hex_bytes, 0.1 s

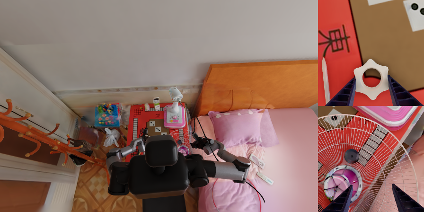R 298 1345 402, -35 82 46, 80 0 60, 64. L -156 1495 489, 9 84 54, 99 0 -17, 50. Camera 1511, -2 86 51, 100 2 0

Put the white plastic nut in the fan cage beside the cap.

80080080080080080061C83D81379B8067FD7FAEB9
